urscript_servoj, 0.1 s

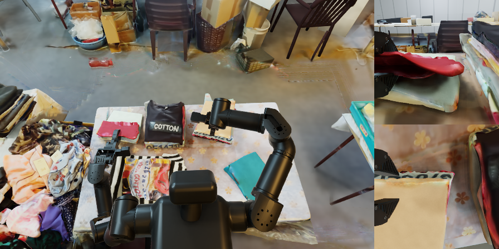R joints -112 -34 112 -102 -74 71 15, 522 -168 127, 25 -7 -96, 93 -26 26, 40. L joints 2 23 21 -100 -62 -17 -35, 560 401 57, 92 -4 -39, -39 1 -92, 26. Camera -132 26 1276, 52 -3 -86, -5 -100 1
servoj([-1.9478, -0.5850, 1.9611, -1.7755, -1.2931, 1.2362, 0.2545]) # right
rq_move(161) # right
servoj([0.0418, 0.4096, 0.3644, -1.7469, -1.0902, -0.2947, -0.6138]) # left
rq_move(194) # left

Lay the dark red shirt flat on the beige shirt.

rq_move(160) # right
servoj([0.0441, 0.4107, 0.3627, -1.7415, -1.0921, -0.2937, -0.6199]) # left
rq_move(255) # left
